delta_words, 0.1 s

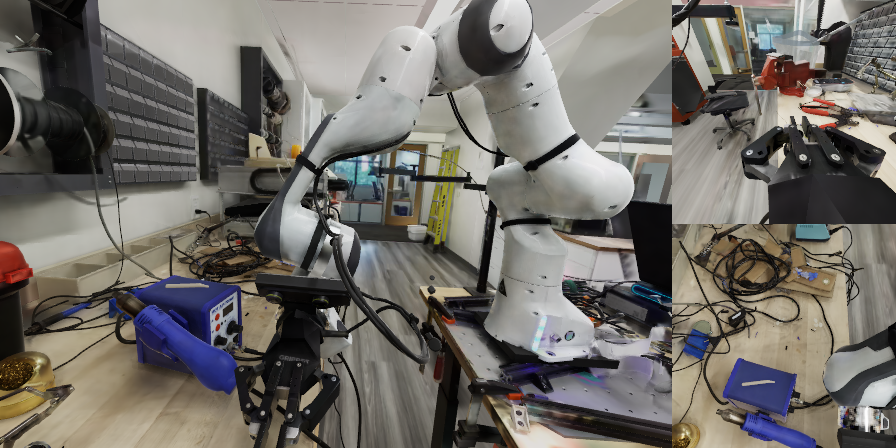R -53 279 216, -7 26 -96, -100 0 7, 18. Camera 361, 1 19 98, 100 -5 0

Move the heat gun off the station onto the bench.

R left 3 down 4 tipaway 0 close 1
